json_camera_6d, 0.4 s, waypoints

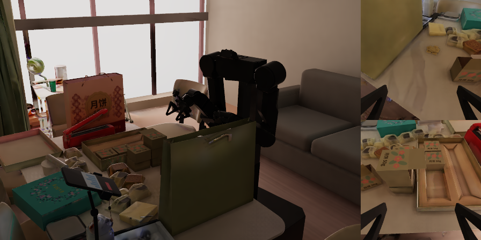R -42 -21 1937, -69 68 -23, -54 -28 79, 99. L 151 101 1708, -44 67 -60, -87 -17 46, 99. Base. Camera 848, 0 -94 -34
{"right": {"position": [-0.042, -0.021, 1.937], "rotation": [-0.479, -0.672, -0.565, -0.539, -0.283, 0.793], "gripper": 0.099}, "left": {"position": [0.151, 0.101, 1.708], "rotation": [-0.209, -0.725, -0.656, -0.872, -0.166, 0.461], "gripper": 0.099}, "base": [0.000, 0.000, 0.000]}

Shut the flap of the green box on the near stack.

{"right": {"position": [-0.042, -0.021, 1.937], "rotation": [-0.479, -0.672, -0.565, -0.539, -0.283, 0.793], "gripper": 0.099}, "left": {"position": [0.150, 0.101, 1.709], "rotation": [-0.209, -0.725, -0.656, -0.872, -0.166, 0.461], "gripper": 0.099}, "base": [0.019, 0.002, 0.008]}
